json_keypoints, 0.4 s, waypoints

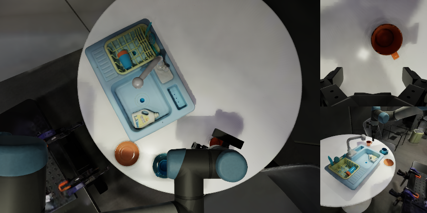R 671 -279 103, 0 0 -100, 52 -85 0, 85. Camera 583 -101 995, 3 6 -100, 84 -54 -1
{"arm": {"points": [671.3, -278.1, 223.2, 644.2, -233.9, 103.0, 698.7, -323.3, 103.4]}}

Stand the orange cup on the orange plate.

{"arm": {"points": [712.9, -285.4, 216.7, 681.1, -243.5, 96.9, 743.6, -327.4, 96.6]}}
